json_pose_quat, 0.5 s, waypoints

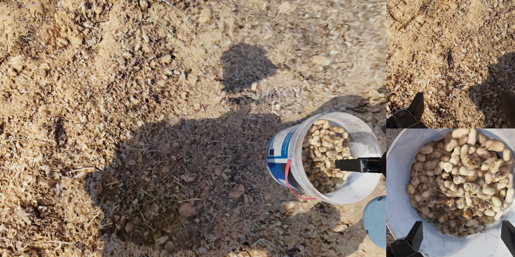R 441 -489 301, 2 0 -100, 0 -100 0, 88. L 372 338 461, 46 -1 -89, 1 -100 2, 88. Camera 456 7 868, 13 -14 -98, -2 -99 14
{"right": {"position": [0.441, -0.489, 0.301], "rotation": [0.001, -1.000, 0.000, -0.010], "gripper": 0.088}, "left": {"position": [0.372, 0.338, 0.461], "rotation": [0.006, 0.972, 0.009, 0.237], "gripper": 0.088}}

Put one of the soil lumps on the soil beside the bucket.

{"right": {"position": [0.445, -0.495, 0.295], "rotation": [0.001, -1.000, 0.000, 0.002], "gripper": 0.083}}
